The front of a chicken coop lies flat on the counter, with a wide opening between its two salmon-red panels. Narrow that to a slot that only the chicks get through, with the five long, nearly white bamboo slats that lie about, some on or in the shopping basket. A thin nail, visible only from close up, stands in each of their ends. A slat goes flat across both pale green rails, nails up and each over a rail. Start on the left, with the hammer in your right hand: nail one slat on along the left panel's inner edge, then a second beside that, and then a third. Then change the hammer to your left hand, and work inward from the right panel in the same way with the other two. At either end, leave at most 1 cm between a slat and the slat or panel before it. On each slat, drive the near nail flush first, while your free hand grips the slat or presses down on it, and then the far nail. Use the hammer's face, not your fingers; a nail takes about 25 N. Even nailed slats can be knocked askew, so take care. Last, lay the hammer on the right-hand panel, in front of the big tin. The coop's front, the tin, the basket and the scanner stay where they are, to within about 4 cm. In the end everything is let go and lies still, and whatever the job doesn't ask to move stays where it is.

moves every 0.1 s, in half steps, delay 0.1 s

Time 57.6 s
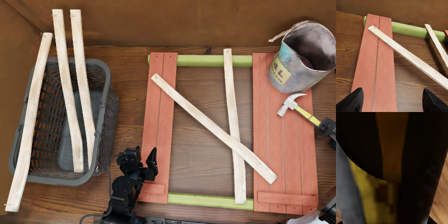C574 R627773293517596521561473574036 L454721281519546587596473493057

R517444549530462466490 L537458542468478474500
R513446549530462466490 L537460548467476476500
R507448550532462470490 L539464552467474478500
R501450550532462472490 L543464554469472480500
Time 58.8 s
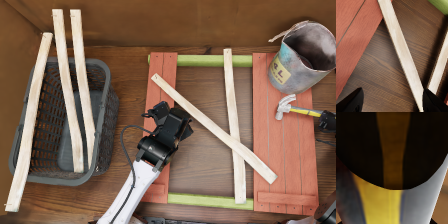C574 R631759317524559577513419557036 L481724302505588548586472543057

R471490526524478499490 L550530531486474505500
R469490524526482498490 L552534525488472507500
R469494520526484500490 L552534525490474509500
R467496514524486505490 L549544519491474511500
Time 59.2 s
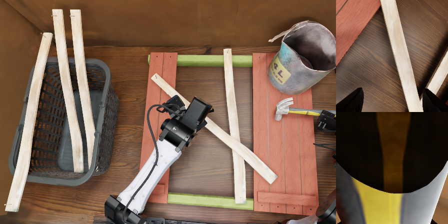C574 R629756321520543588504410543036 L490732306496593537582482554057

R464496508523488509490 L547548515493474512500
R462494506523488511490 L549554513493474514500
R460486504523488517490 L547560511495474514500
R456480505523486523490 L545564511497474514500
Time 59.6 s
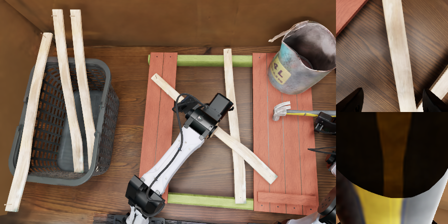C574 R627755321518531594502405531036 L499742307486595528577493563057

R454470505524484527490 L541564510497476514500
R450448507528480538490 L537566510499478512500
R446426509533480548490 L533570508499480512500
R442408509535478556490 L520556507501486510500
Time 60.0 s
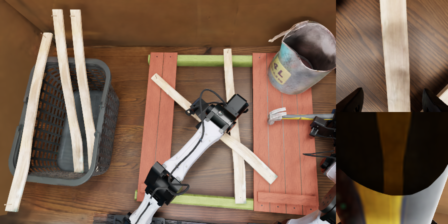C574 R620754320509522597506403522036 L505755307477595521571501571057

R440404508534476562490 L510542505502490506500
R428408502528470560490 L504516506506494504500
R418410499523466557490 L500504506506496504500
R403420494517462547490 L498504504504498504500
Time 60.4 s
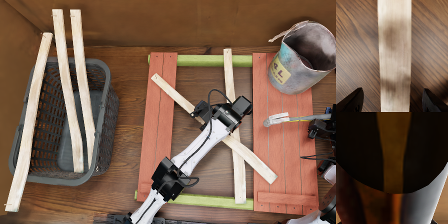C574 R612749319495511599524404512036 L506759307474595520568503573057

R395424492512458539490 L500504504
R407428493510462531490 L500504504
R411432491506462526490 L500504504
R409438489503462522490 L500504504
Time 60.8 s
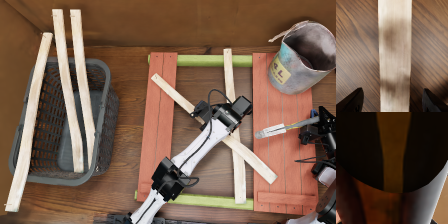C574 R597746317475508597532407516036 L506759307474594520568503574057

R411440487503464520490 L500504502
R407446485501462520490 L500504502
R405450486499462522490
R411450485499464520490
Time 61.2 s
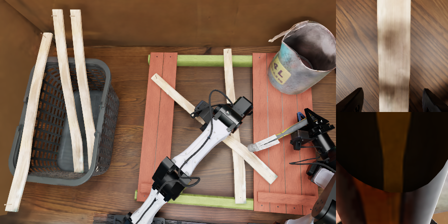C574 R583745314457507590532408522036 L506760308473594521568503574057

R409452483497464520490
R409452483497462520490
R413452485497464518490
R411456483495464518490
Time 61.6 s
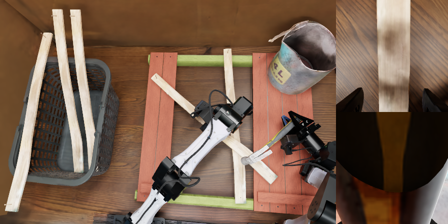C574 R569744312440505580530409528036 L506760308473594521568503574057

R415458481493464518490
R419458483491466519490
R443460487491476517490
R451460491491480515490
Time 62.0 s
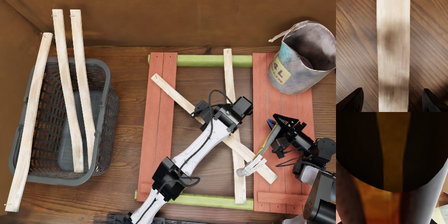C574 R557743309427504569527410534036 L506760308473594521568503574057

R457462492493484514490
R457462492493484514490
R462466494491486515490
R468472498487488515490
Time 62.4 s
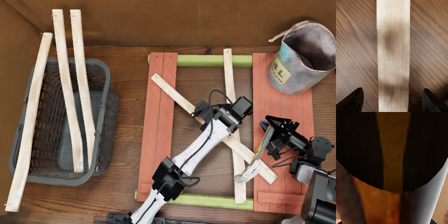C574 R551742307422502562525410535036 L506760308473594521568503574057

R476474499487490513490
R478474501487492513490
R478474501487492513490
R476474501487492513490
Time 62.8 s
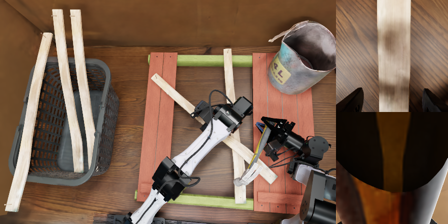C574 R548741306419502559524410536036 L506760308473594521568503574057

R478474503487492513490
R484474505487496511490
R490474507489498511490
R494474508489498511490
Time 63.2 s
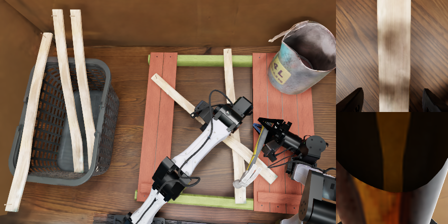C574 R546742305417502556524411538036 L506760308473594521568503574057

R494472508489500511490
R494472508489500511490
R497472510491500511490
R499472510490500509490
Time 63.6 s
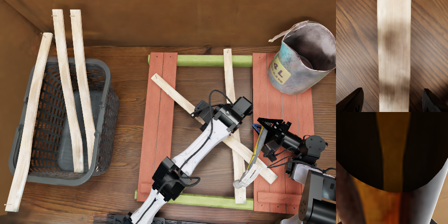C574 R545741305417502555524411540036 L506760308473594521568503574057

R501476510492500508490
R501478510496500506490
R500488508
R502494506
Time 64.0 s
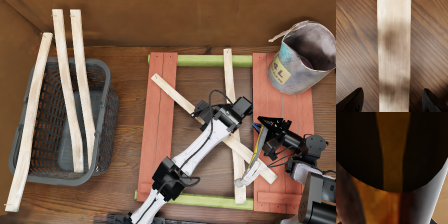C574 R545739306417501555527414542036 L506760308473594521568503574057

R502496504
hold
hold
hold
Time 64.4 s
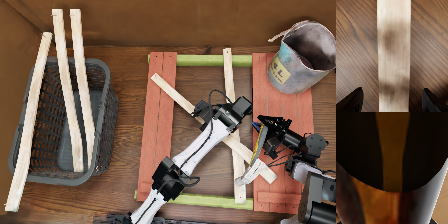C574 R545738306417501555528414543036 L506760308473594521568503574057

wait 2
L502508500
L502516500
L502524498
L502526498
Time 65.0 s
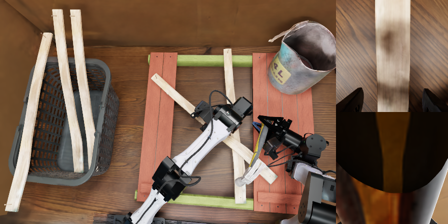C574 R545738306417501555528414543036 L507762308473594521568503574057

L500524498
L502522498
L500518498
L502516498
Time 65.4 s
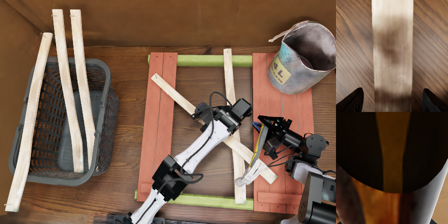C574 R545738306417501555527414542036 L507766308473594521568503574057

L502518498
L502520498
L500514496
L500508496
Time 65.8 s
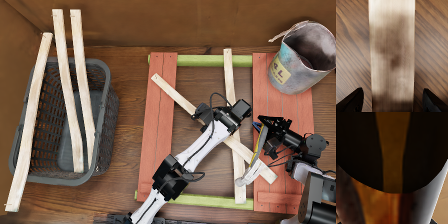C574 R545738306417501555527414542036 L506768308473594521568503574057

L502504498500500500483
L502502500500500500483
L502500500500498500492
hold
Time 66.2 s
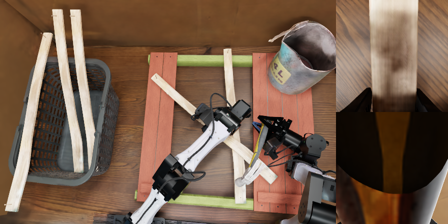C574 R545738306417501555527414542036 L506768308473594521568503574040

hold
L504498500
L504496502502500500460
L502496502502500500460
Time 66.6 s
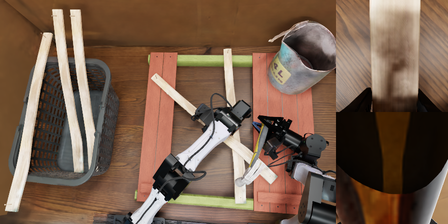C574 R545738306417501555527414542036 L507769307473594521567503574034

L502496502502500500467
L502496502500500500467
L502496502500500500467
L502496502
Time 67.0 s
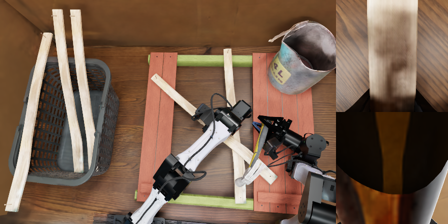C574 R545738306417501555527414542036 L507769307473594521567503574034

L500496502
L500496502
L500496502
L500496502
L500496500
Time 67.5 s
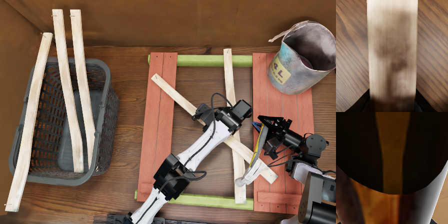C574 R545738306417501555527414542036 L507769308473594521567503574034

hold
L500492500
L500486500
L500474502
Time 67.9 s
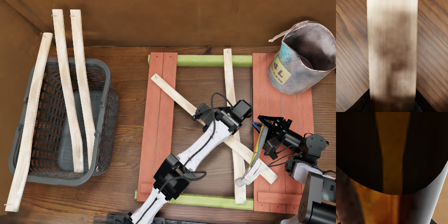C574 R545738306417501555527414542036 L507768307472594520567504574034

L498466502502502498490
L488460503502508498490
L478452503502512498490
L458440504502522498490
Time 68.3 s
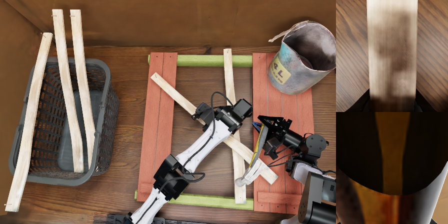C574 R545738306417501555527414542036 L507766307472594520569505572034

L444430503504530496490
L428436510506538496490
L420448511504544496490
L422468505500552500490
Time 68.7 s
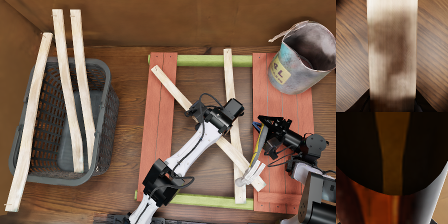C574 R545738306417501555527414542036 L498760308478594525579502561034

L430480500498556502490
L444490497500558502490
L452494497500558500490
L458498496500558500490
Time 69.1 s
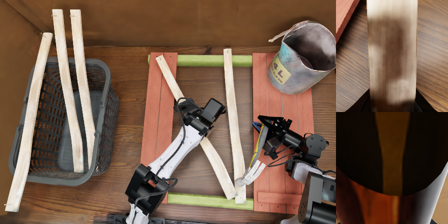C574 R545738306417501555527414542036 L489761308485594530592503539034

L462502496500558500490
L466504496500554500490
L470502496500546500490
L476498497502538498490
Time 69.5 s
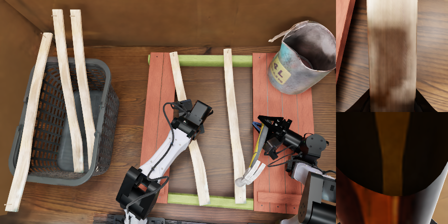C574 R545738306417501555527414542036 L484765308492595530599504515034

L480494499504530496490
L482490499504526496490
L484492497504524496490
L486490499506518496490
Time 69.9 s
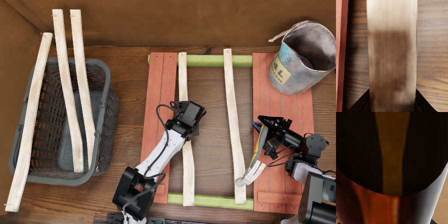C574 R545738306417501555527413542036 L482768308496595530600504502034

L486488499506514496490
L486488501506512496490
L488484501506508494490
L490484499506506494490
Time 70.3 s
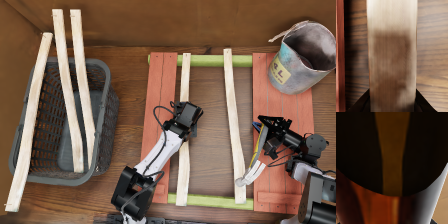C574 R545738306417501555527414542036 L481769308497595531600504496034

L494482498504504494490
L494482498504504494490
L494480498504502494490
L494480498504502496490
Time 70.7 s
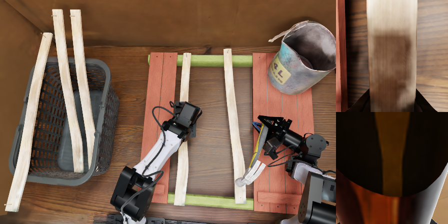C574 R545738306417501555527414542036 L480769308499595531600503495034

L496484500504502496490
L496490500
L498496500
hold
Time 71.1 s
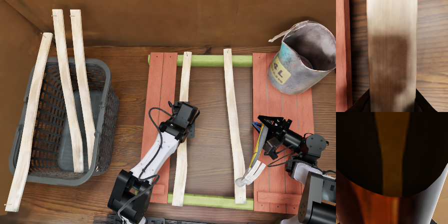C574 R545738306417501555527414542036 L480767308500595532600501494034

hold
hold
L498502500
L498504498
L496514498500498500490
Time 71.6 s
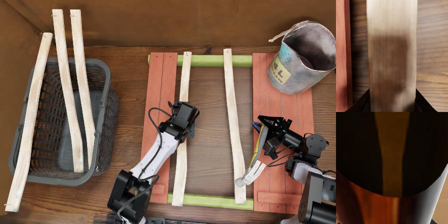C574 R545738306417501555527414542036 L480767308501595532600501494034

L496522498
L496524498
L496524496
L498520496
